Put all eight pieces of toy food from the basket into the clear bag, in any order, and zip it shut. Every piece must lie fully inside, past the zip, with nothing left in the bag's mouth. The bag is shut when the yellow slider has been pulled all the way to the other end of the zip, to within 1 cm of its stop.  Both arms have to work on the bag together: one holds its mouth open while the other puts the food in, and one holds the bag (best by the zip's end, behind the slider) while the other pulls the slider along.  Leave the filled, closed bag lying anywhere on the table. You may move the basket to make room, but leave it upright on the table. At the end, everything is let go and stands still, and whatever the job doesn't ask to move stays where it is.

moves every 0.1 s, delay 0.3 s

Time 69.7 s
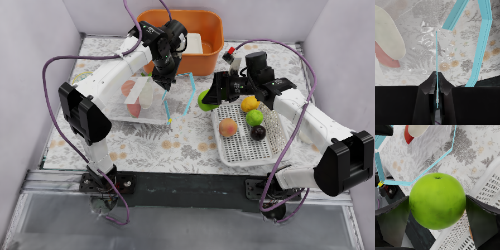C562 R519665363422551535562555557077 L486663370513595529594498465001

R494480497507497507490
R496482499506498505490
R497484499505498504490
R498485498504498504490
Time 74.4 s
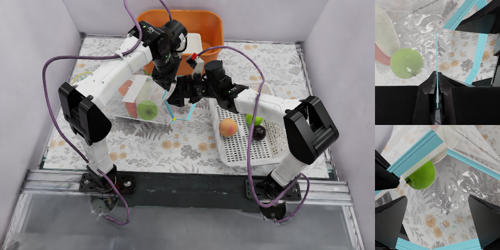C562 R489676370416541536554554565090 L486663370513595529594498465001

R536476486499497498500
R538485483499494495500 L500497500
R540494480500491492500 L500495500
R542505480502487487500 L500492500
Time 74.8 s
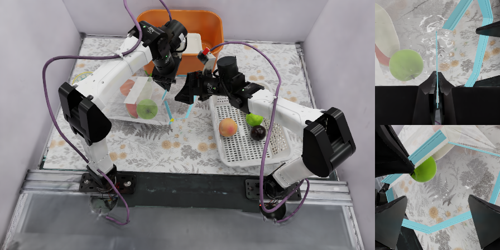C562 R498666368417539539555554564090 L486663370514595529594498465001

R543512479505484485500 L499490500
R541517478506481483500 L499492500
R541519478507479482500 L499496500
R541517478508478483500
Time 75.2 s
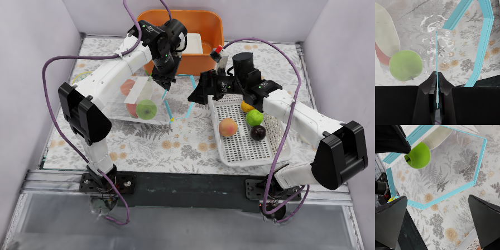C562 R509665365418544536556549567090 L486662370514594530594497465001

R541513479510478483500
R540510481510478484500
R539509481511477485500
R539509481510477485500
